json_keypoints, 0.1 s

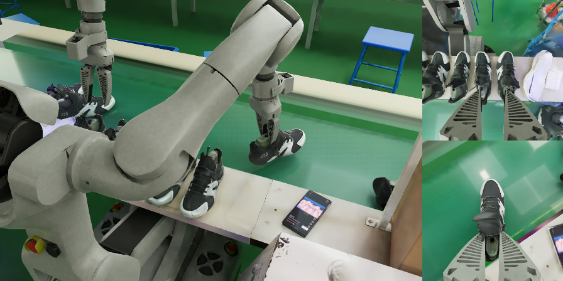R 600 -282 89, 13 -10 -99, -55 -83 1, 31. L 434 235 203, -22 0 -98, -1 100 0, 57. Camera -315 -463 833, 71 30 -64, 38 -92 0
{"right": {"points": [584.1, -270.6, 207.7, 614.3, -261.1, 89.2, 586.0, -303.7, 89.6]}, "left": {"points": [461.1, 235.2, 319.8, 434.1, 273.7, 202.9, 434.9, 196.8, 202.7]}}

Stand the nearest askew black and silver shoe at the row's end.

{"right": {"points": [585.0, -269.3, 209.6, 610.2, -267.5, 91.3, 592.6, -294.0, 91.4]}, "left": {"points": [461.1, 235.4, 319.7, 434.1, 274.4, 202.7, 434.9, 195.8, 202.7]}}
